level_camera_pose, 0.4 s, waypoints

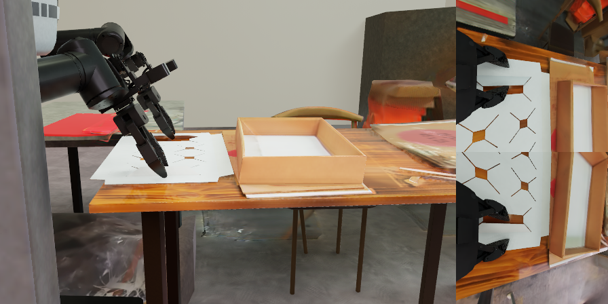R -145 281 923, 50 86 -1, 7 -6 -100, 51. L -177 281 1325, 49 86 11, 9 7 -99, 52. Camera 292, 0 25 97, 100 0 0
R464570481550586499507494400051 L456570581549586511509507401052

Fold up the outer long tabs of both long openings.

R464571477549585518506517402038 L455569584551586490510483402038
